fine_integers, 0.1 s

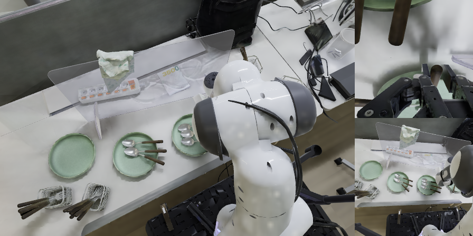R 444 -233 47, -3 -30 -95, 99 -11 0, 26. Camera 138 173 1039, 34 -17 -92, -45 -89 0
44397,-23296,4711,21675,19496,-3386,2610

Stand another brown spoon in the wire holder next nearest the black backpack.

44404,-23281,4708,21654,19519,-3385,2369
